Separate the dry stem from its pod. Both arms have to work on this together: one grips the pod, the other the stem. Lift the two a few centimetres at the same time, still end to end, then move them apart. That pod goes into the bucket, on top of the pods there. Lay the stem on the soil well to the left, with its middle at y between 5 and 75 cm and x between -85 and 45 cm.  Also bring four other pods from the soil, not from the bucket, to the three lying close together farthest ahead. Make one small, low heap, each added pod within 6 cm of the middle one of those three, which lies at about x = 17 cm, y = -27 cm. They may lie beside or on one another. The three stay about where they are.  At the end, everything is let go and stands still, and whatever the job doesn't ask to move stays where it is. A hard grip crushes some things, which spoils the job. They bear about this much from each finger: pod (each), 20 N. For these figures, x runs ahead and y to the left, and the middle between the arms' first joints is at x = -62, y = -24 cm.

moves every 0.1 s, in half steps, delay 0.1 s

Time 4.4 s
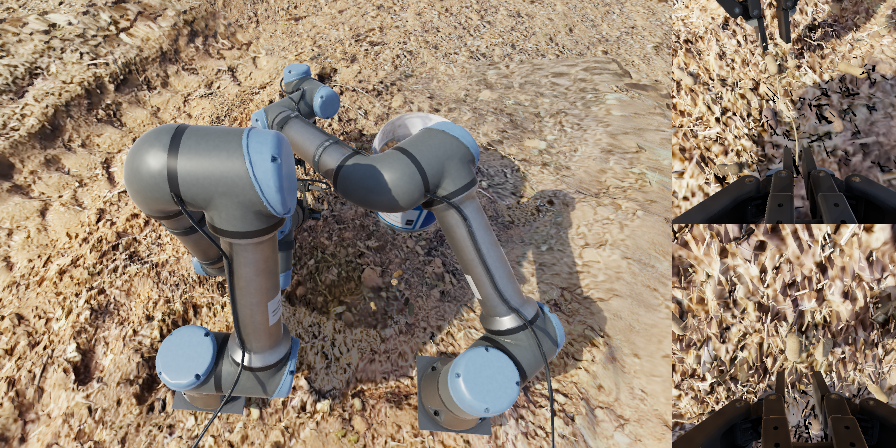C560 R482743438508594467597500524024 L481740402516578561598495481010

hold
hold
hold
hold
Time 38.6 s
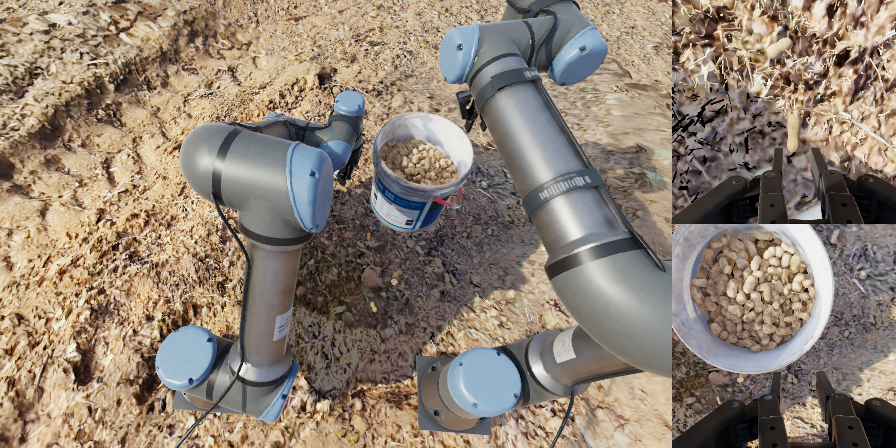C560 R578654403500600501599500511030 L510742429500600501558499581024

L489554506
L492550503
L496540501498502500500
L498524498
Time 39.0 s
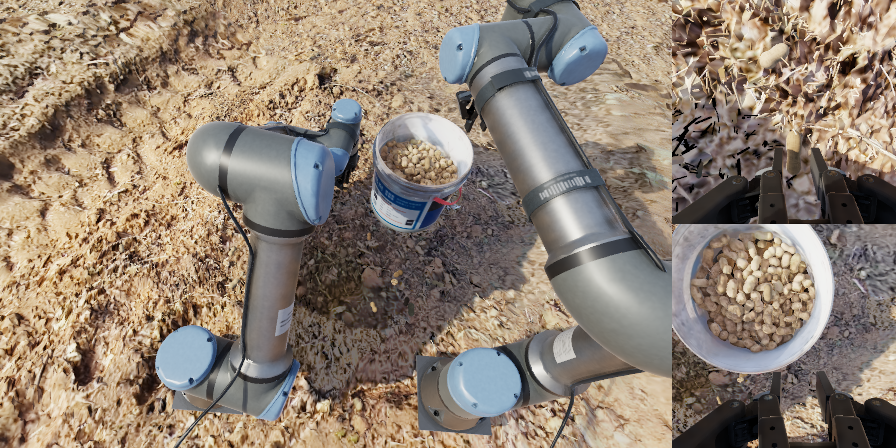C560 R578654403500600501599500511030 L508749431500600502560499580024

L498514498
L498504498
L498504498
L500504498
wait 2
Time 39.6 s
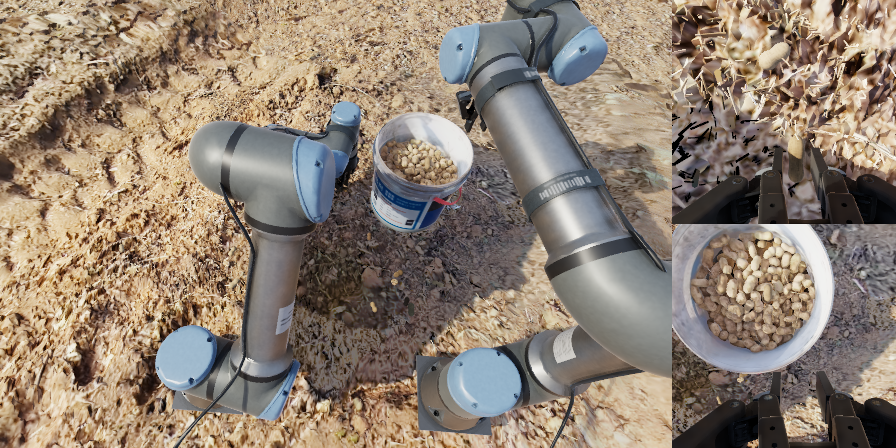C560 R578654403500600501599500511030 L508751431500600501560499580024

hold
hold
L500500500500500500485
L498500500500500500485
L498500500500500500486
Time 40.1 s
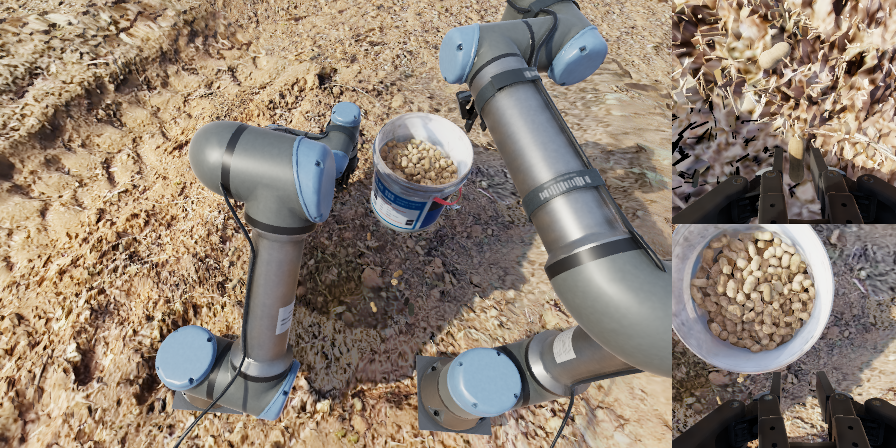C560 R578654403500600501599500511030 L508751431500600501560500580017

hold
L500478502
L500456500
L500440502
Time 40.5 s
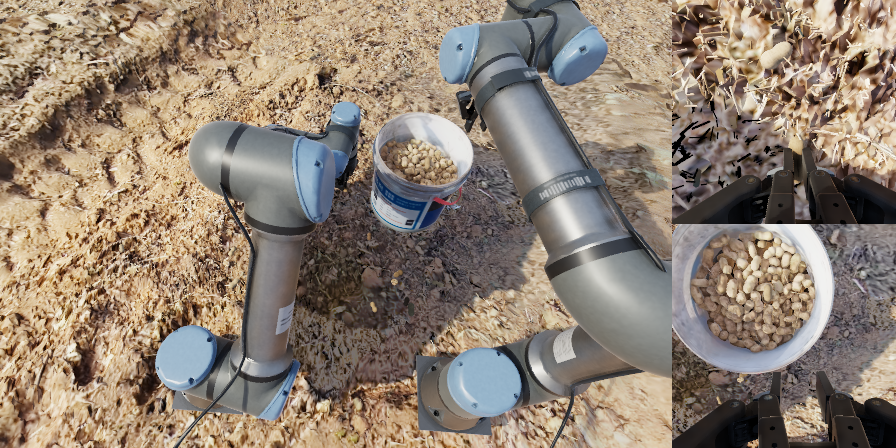C560 R578654403500600501599500511030 L508750430500600500560500580009

L500442502
L502462502
L500480502
L500494502
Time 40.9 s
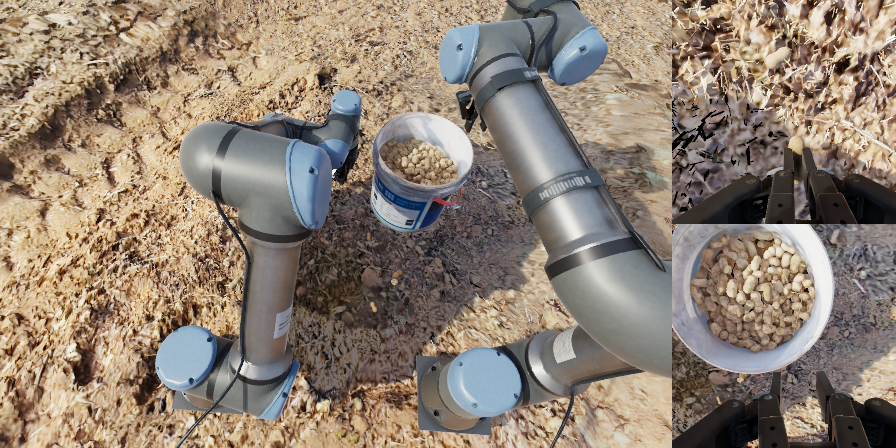C560 R578654403500600501599500511030 L508742430500600500560500580009

L500494502
L500494502
L500494502
L500496502
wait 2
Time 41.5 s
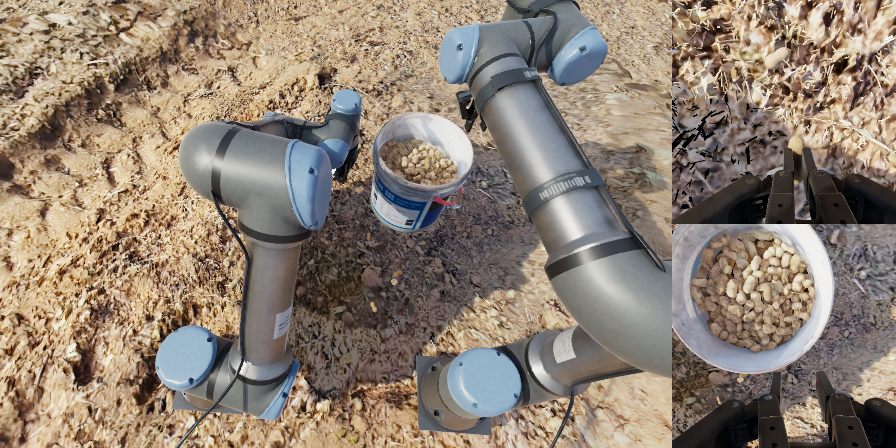C560 R578654403500600501599500511030 L508741430500600501560500580009

hold
L508496517500494498500
L516494532500490498500
L531494568499480496500
L540496588497474496500
L553498612497468494500
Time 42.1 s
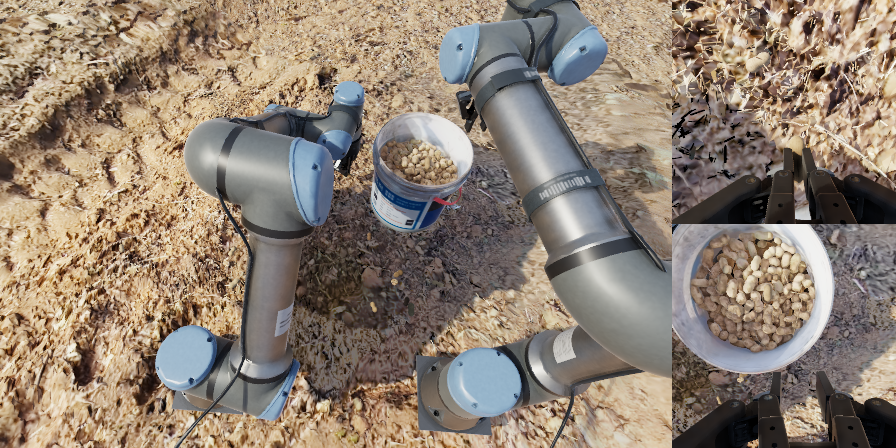C560 R578654403500600501599500511030 L512739439501600501554498584009

L556504618497466494500
L557516622497466492500
L556524618497466494500
L542544587497474494500
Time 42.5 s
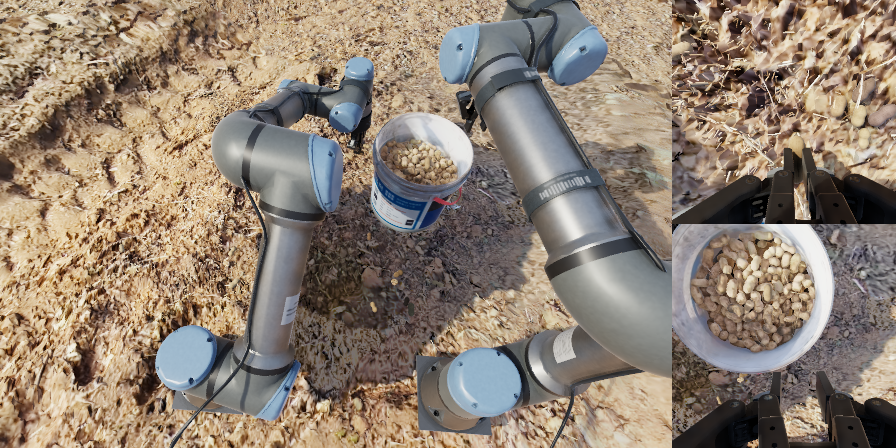C560 R578654403500600501599500511030 L522739461505600501535498594009

L528560561498482498500
L513562524498492498500
L506552513
L502532498
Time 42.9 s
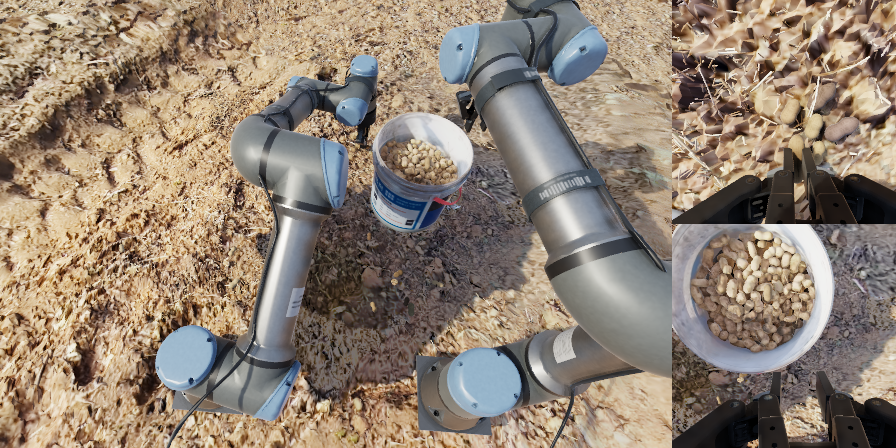C560 R578654403500600501599500511030 L526747471507600501524498597009

L500520498
L500508498
L500508498
L500508498
L500508498
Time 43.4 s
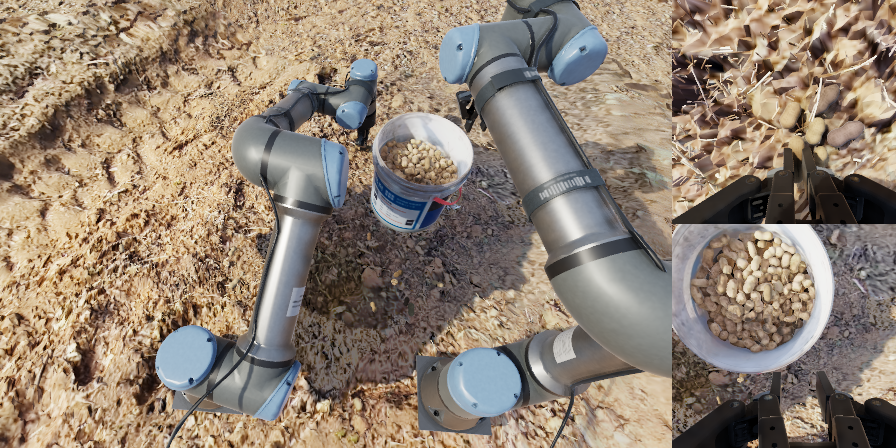C560 R578654403500600501599500511030 L527750471507600500524498597009

L500506498
hold
hold
hold
L500500500500500500515
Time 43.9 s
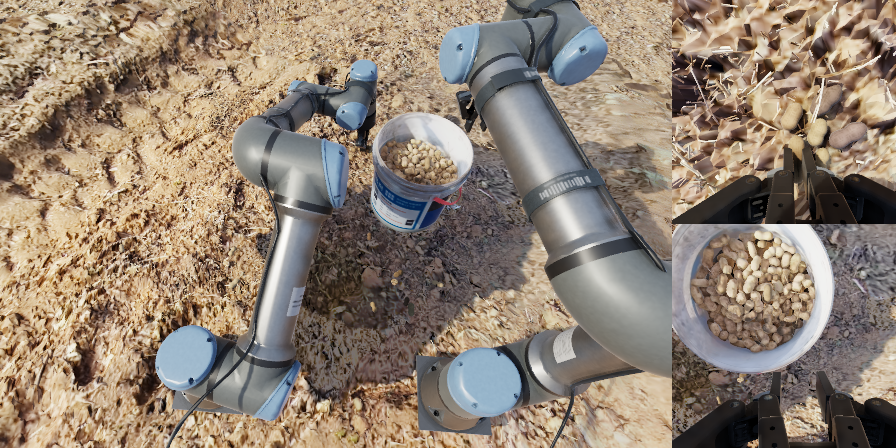C560 R578654403500600501599500511030 L527751471507600500524498597009

L500500500500500500515
L500480498500500500514
L500460498
L486438488500514500500
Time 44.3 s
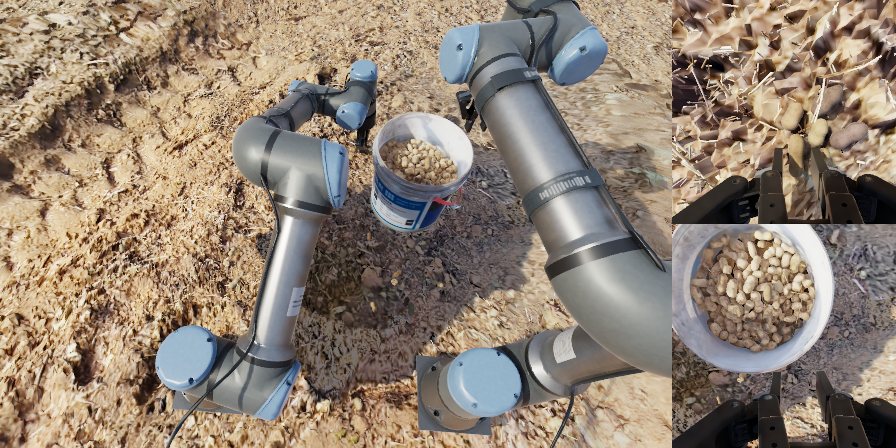C560 R578654403500600501599500511030 L526750471507600500524499597024

L475428479502528502500
L446450455504556501500
L427476439504574503500
L409496425504590503500
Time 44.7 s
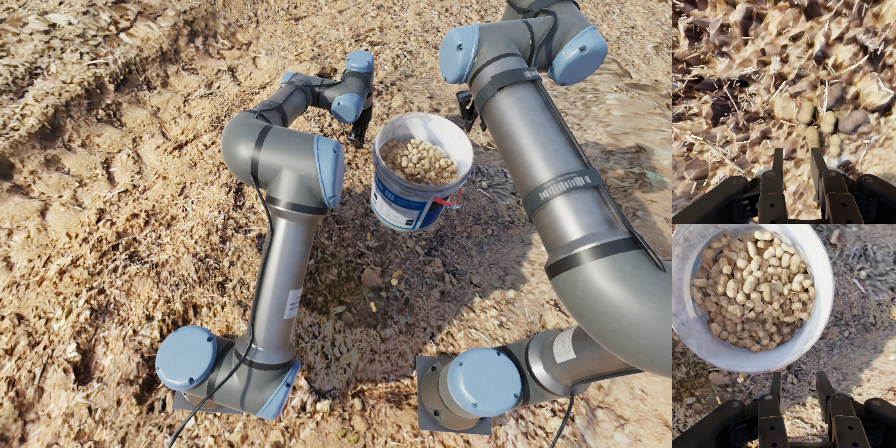C560 R578654403500600501599500511030 L520741465506600499546498589024

L409496423505594505500
L407500422505596505500
L407502422505598505500
L412504427504590503500
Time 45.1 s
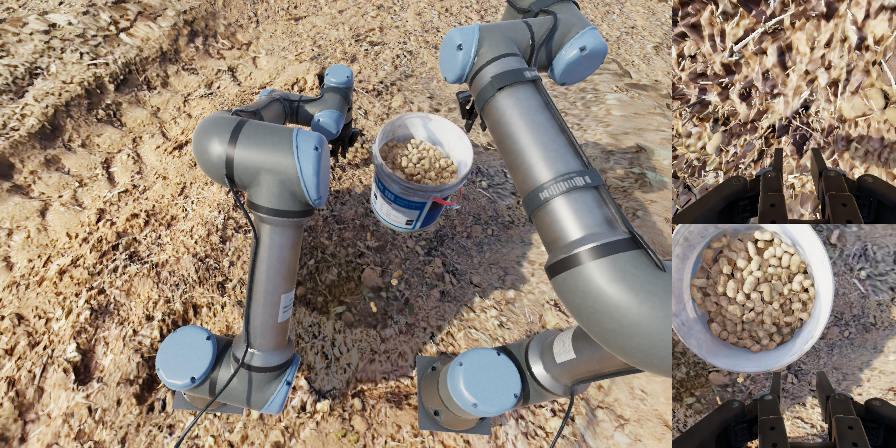C560 R578654403500600501599500511030 L504742450502600499588499548024

L418504432504584503500
L441502451504560501500
L459500467502544502500
L482498486502520500500
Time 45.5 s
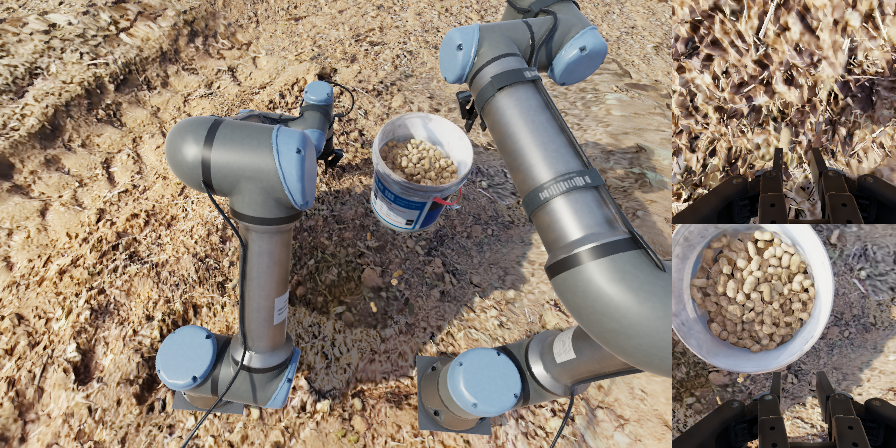C560 R578654403500600501599500511030 L490744439500600500600500502024

L491496495502508500500
L498494502
L500494502
L500494502
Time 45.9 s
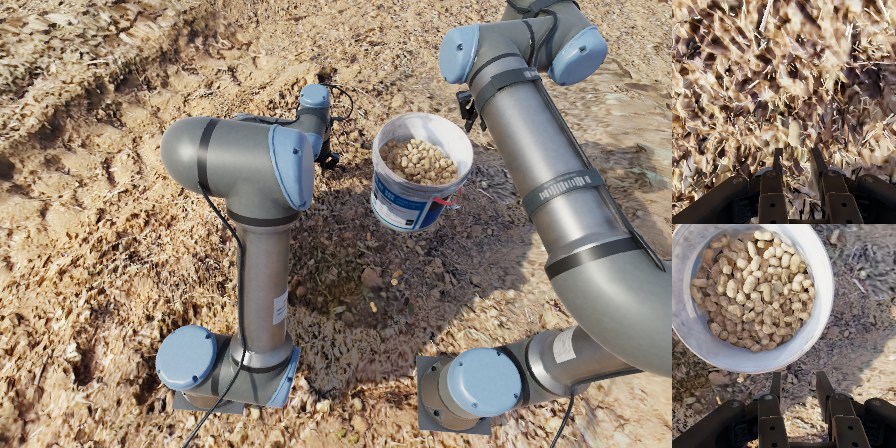C560 R578654403500600501599500511030 L489744438500600501600500496024

L500494502
L500494502
hold
hold
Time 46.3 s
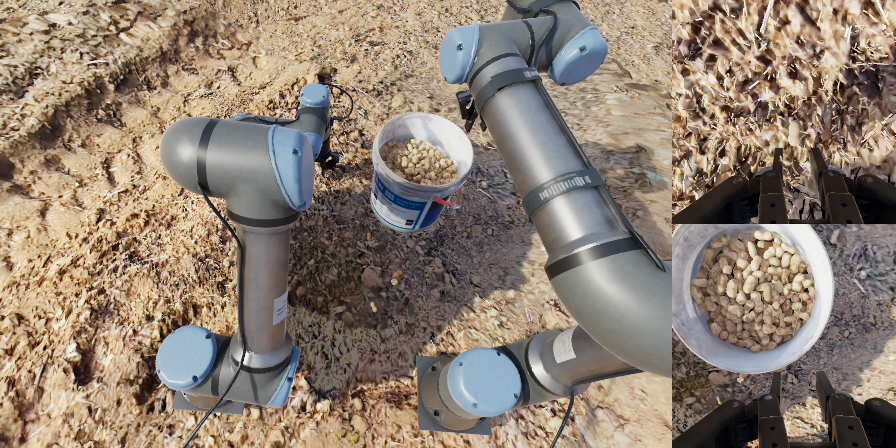C560 R578654403500600501599500511030 L489743438500600501600500496024

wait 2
L501512506500502500500
L501524510
L502542512498504502500
L501552510
L501548508
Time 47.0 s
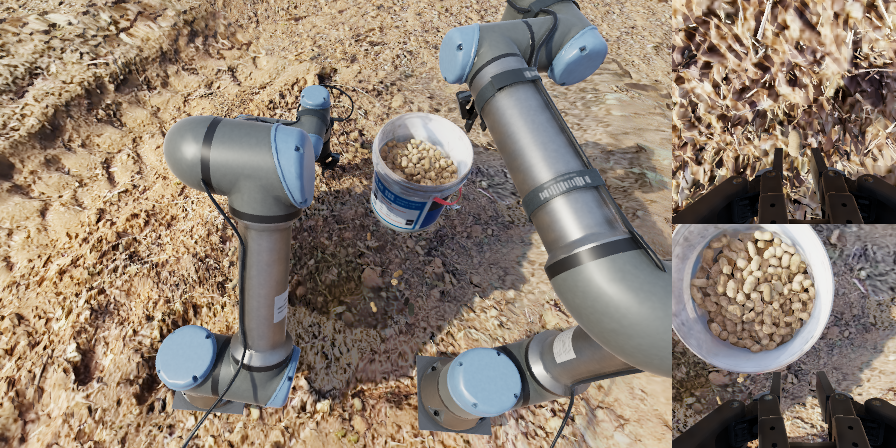C560 R578654403500600501599500511030 L489747440500600501600500495024

L501540504
L500522500
L500514498
L500506498
